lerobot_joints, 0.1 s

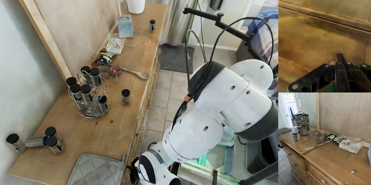R joints 85 40 -24 -134 -82 153 130, 319 330 126, 63 -22 -74, -15 91 -39, 0. Camera 169 579 1074, 24 -60 -77, -93 -37 0
{"j1.pos": 84.6, "j2.pos": 39.8, "j3.pos": -24.0, "j4.pos": -134.0, "j5.pos": -82.5, "j6.pos": 152.7, "j7.pos": 130.5, "grip.pos": 0}

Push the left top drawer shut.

{"j1.pos": 86.1, "j2.pos": 43.5, "j3.pos": -25.2, "j4.pos": -130.9, "j5.pos": -85.7, "j6.pos": 150.7, "j7.pos": 134.1, "grip.pos": 0}
